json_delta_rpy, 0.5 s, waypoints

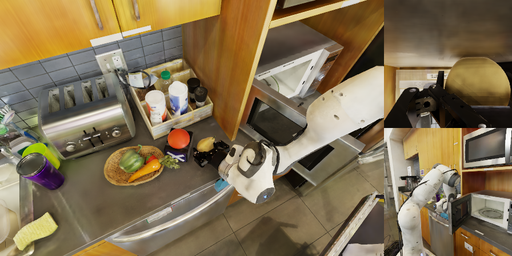R 662 141 26, 91 -10 -40, 12 99 3, 74. Camera 337 463 769, 46 -38 -81, -64 -77 0

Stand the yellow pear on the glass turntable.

{"arm": {"position": {"x": -4.7, "y": 4.5, "z": -1.5}, "rotation": {"roll": -0.1, "pitch": 0.4, "yaw": 0.9}, "grip": 0.25}}
